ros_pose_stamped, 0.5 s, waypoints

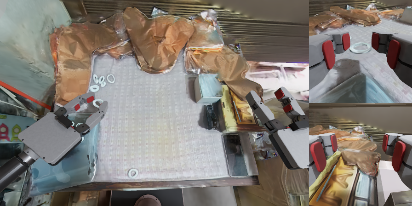R 544 -459 148, 98 11 -19, 11 -99 -3, 106. L 558 193 68, 77 -55 -32, -60 -80 -4, 48. Camera 329 0 623, 36 -6 -93, -4 -100 5
right_pose: {position: {x: 0.5445, y: -0.4587, z: 0.1482}, orientation: {x: -0.770, y: -0.034, z: -0.636, w: 0.046}}
right_gripper: {position: 0.1060}
left_pose: {position: {x: 0.5575, y: 0.1934, z: 0.0678}, orientation: {x: 0.768, y: -0.266, z: 0.558, w: 0.167}}
left_gripper: {position: 0.0484}

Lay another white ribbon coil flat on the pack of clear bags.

right_pose: {position: {x: 0.5451, y: -0.4598, z: 0.1501}, orientation: {x: -0.771, y: -0.034, z: -0.634, w: 0.049}}
right_gripper: {position: 0.1058}
left_pose: {position: {x: 0.4108, y: 0.2325, z: 0.0724}, orientation: {x: 0.749, y: -0.333, z: 0.550, w: 0.156}}
left_gripper: {position: 0.0479}
